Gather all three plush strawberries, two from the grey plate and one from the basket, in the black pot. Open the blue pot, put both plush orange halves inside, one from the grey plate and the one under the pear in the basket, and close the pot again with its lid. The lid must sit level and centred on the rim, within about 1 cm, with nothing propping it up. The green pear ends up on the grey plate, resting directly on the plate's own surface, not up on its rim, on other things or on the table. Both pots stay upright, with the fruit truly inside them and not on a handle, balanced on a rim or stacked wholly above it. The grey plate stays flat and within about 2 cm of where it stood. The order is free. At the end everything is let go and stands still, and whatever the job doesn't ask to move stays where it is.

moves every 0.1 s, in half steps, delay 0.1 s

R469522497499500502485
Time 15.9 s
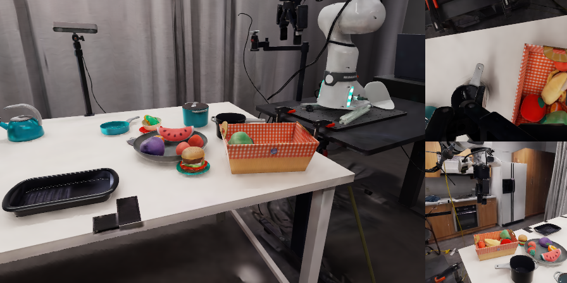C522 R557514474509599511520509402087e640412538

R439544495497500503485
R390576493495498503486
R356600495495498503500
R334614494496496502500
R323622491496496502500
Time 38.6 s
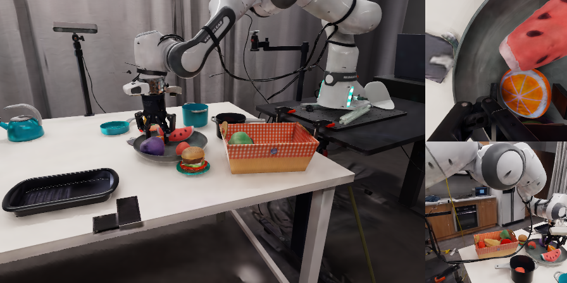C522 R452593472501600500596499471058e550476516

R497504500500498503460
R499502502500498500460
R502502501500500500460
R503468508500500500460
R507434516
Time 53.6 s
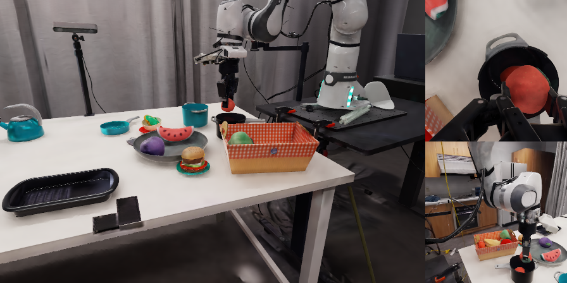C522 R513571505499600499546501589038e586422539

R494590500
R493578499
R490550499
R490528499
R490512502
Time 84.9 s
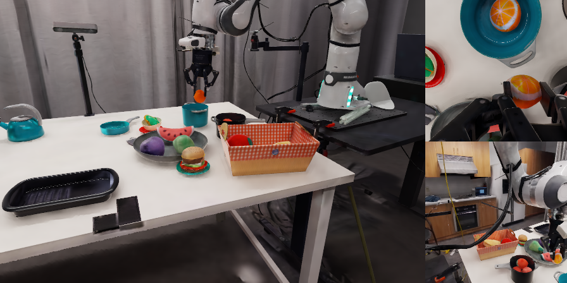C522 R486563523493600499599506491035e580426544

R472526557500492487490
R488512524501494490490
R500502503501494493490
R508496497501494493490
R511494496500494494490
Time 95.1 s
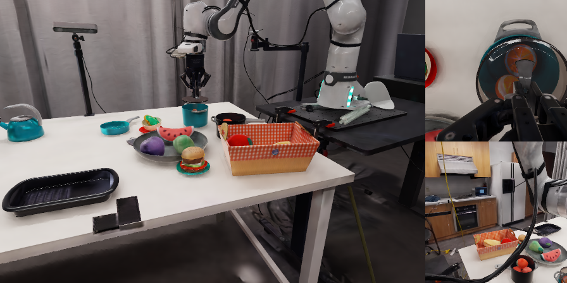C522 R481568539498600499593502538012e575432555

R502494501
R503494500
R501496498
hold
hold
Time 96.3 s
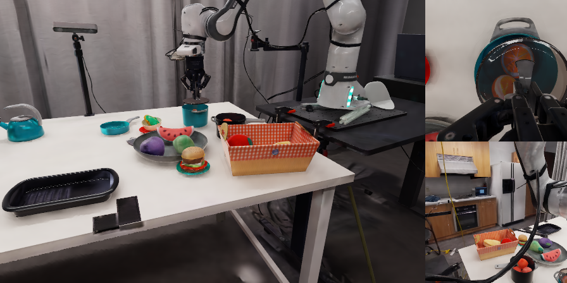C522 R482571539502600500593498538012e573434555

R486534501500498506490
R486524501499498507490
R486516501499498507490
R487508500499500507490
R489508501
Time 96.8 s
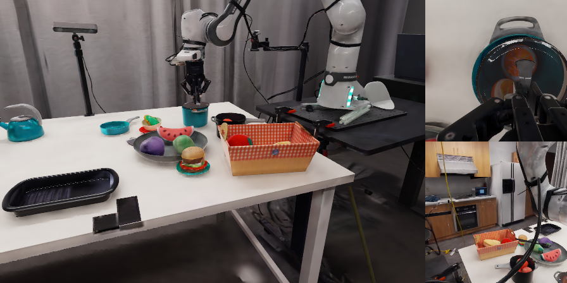C522 R482575539502600499593498538012e571436556

R490508502
R490508502
R494508500500500503525
R497506500500500503525
R498468499502500501540
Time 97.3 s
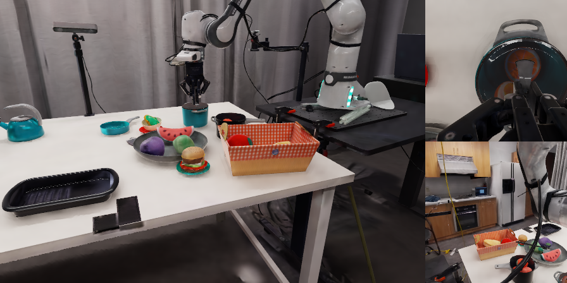C522 R481576539500600499593500538016e571436556

R500432500502500501540
R502382501500500500540
R508342499500500497540
R518340500500500494539
R524354502500498494529
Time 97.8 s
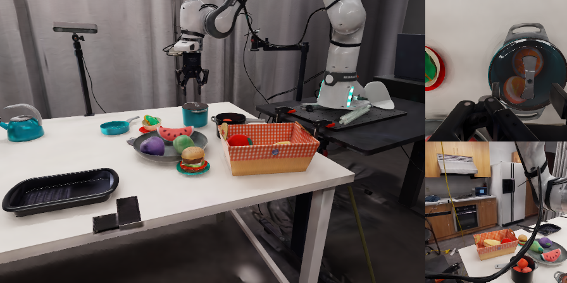C522 R477563539497600500593502537063e575432554

R528404501498496493520
R530448499495496493511
R531480498494496492500
R530494496494498492500
R530496496494498492500
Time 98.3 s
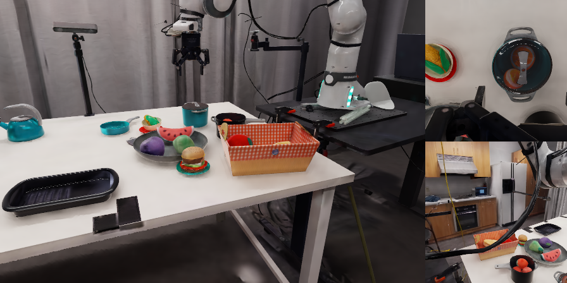C522 R477549540497600502593502537088e582426551

R528494495494498492500
R522494495495498493500
R515492497
R511492499
R506492500
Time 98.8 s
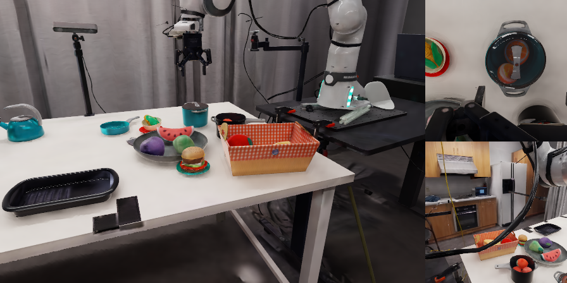C522 R480549539500600499593500538088e583425551

R504494501
hold
hold
hold
hold
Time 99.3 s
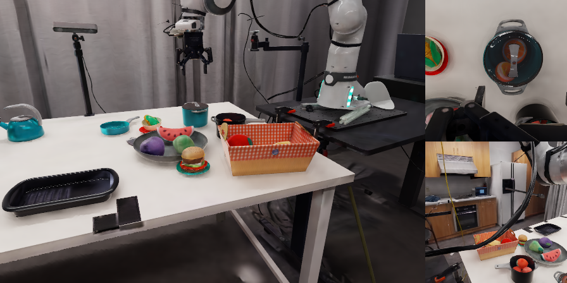C522 R481548539501600500592500538088e584425551

hold
hold
hold
hold
hold
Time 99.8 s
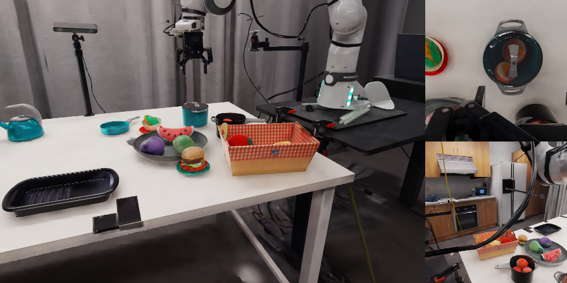C522 R481548539501600500592500538088e584425551

hold
hold
hold
hold
hold
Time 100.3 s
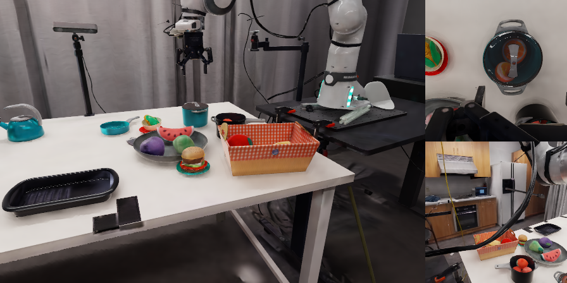C522 R481548539501600500592500538088e584425551

hold
hold
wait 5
R497502497
R497502497
R497502497
done
